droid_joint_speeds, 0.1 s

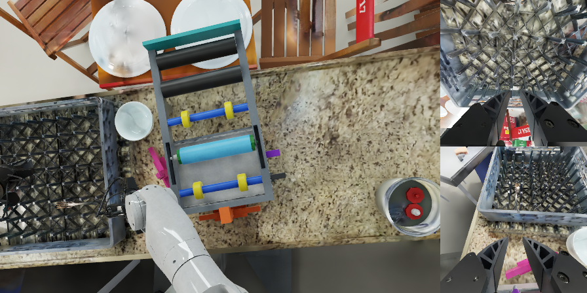R joints -127 95 129 -100 116 4 36, 309 160 181, -12 54 -83, 98 19 -2, 27. L joints 91 23 -81 -97 47 -53 -23, 424 491 173, 37 8 -93, -19 98 1, 27. Camera 476 -204 1101, 0 12 -99, 1 -99 -12

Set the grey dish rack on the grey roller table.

[-0.31, 0.51, 0.31, 0.52, 0.35, 0.18, -0.28, 0.70, 0.85, 0.00, -0.24, 0.88, 1.04, 0.18, 1.46, 0.70]
